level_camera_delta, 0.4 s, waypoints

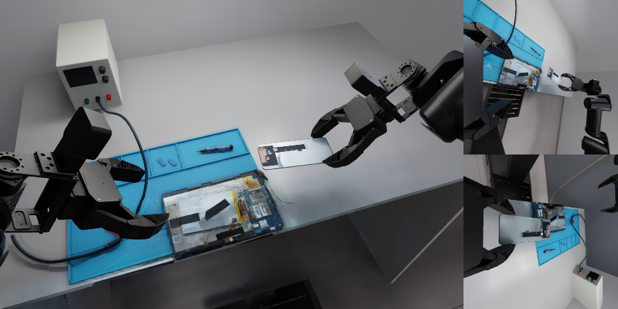R 195 566 501, -66 74 -10, -15 0 99, 75. L -121 476 317, 64 66 40, 53 0 -85, 94. Camera 659, 0 76 65, 100 0 0

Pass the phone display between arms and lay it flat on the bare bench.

R596521555500531500488 L501502499500500500501
